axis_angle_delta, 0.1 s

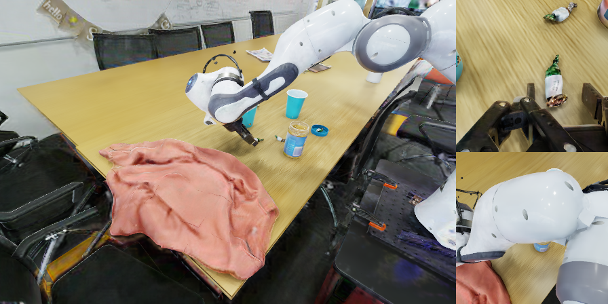R 624 10 19, -38 -58 -72, -84 55 0, 54. Camera 252 697 533, 46 -65 -60, -79 -61 5

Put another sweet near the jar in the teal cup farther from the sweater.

position: -0.1 -0.4 -0.6; rotation: 0.44 -0.88 -0.17 0.4; gripper: 5.4
